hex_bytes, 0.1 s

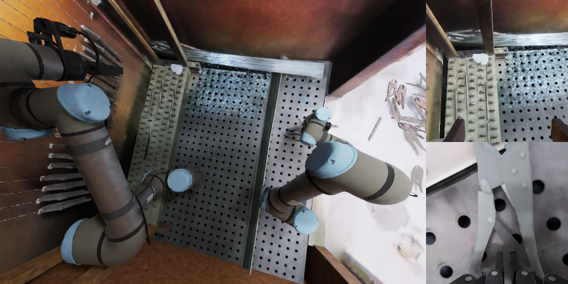R 455 1105 211, 13 99 -4, -58 4 -82, 10. L -416 448 309, 13 88 46, 97 -1 -25, 87. Camera 1165, -14 98 11, 99 14 0

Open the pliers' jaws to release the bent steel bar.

7DA802820800800800E3D800800800800800800007
